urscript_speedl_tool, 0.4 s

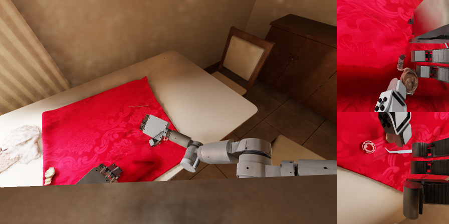R -94 696 419, 3 94 35, 55 28 -79, 13, tips -60 -79 125, -61 -96 120, -36 -112 119, -6 -90 64. L -273 730 163, 4 100 6, 22 -6 97, 30, tips -56 89 122, -63 133 123, -33 140 123, -11 105 32. Base. Camera 776, -1 78 62, 100 2 0

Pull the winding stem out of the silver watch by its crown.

speedl(in_tool([0.000, 0.000, 0.000, 0.00, 0.00, 0.00]), a=5) # right
rq_move(224) # right
set_thumb([0.000, 0.000, 0.000]) # right
set_index([0.000, 0.000, 0.000]) # right
set_middle([0.000, 0.000, 0.000]) # right
set_ring([0.000, 0.000, 0.000]) # right
speedl(in_tool([-0.029, 0.032, 0.018, 0.03, -0.04, 0.00]), a=5) # left
rq_move(199) # left
set_thumb([0.000, 0.000, 0.000]) # left
set_index([0.000, 0.000, 0.000]) # left
set_middle([0.000, 0.000, 0.000]) # left
set_ring([0.000, 0.000, 0.000]) # left
set_base([0.000, 0.000, 0.000])
